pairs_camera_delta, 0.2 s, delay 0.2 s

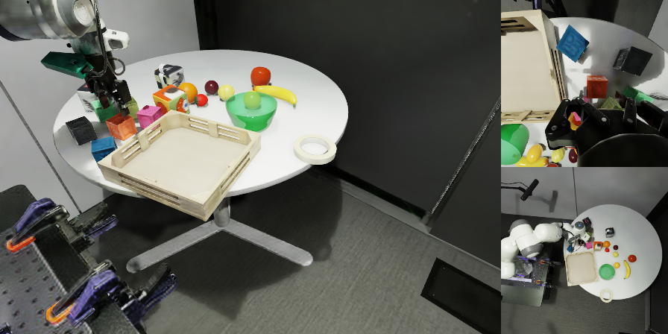R -380 -160 807, 1 75 66, -87 -32 38, 77. Camera 483, -1 -76 -65

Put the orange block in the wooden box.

position x=+1 y=+15 z=+16 rotation rx=-0.4 ry=-0.2 rz=-0.6 grip=+1
